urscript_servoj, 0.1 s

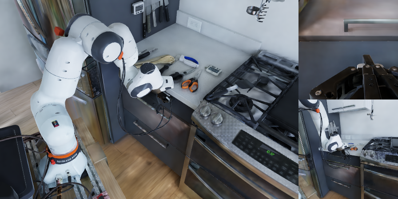R joints 3 27 10 -136 16 188 -20, 582 117 -86, 39 11 -91, -27 96 0, 0. Camera 33 -660 873, 35 61 -71, 87 -50 0
servoj([0.0609, 0.4648, 0.1763, -2.3766, 0.2711, 3.2862, -0.3548])
rq_move(255)

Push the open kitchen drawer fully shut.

servoj([0.0764, 0.4660, 0.1537, -2.3475, 0.2666, 3.2507, -0.3605])
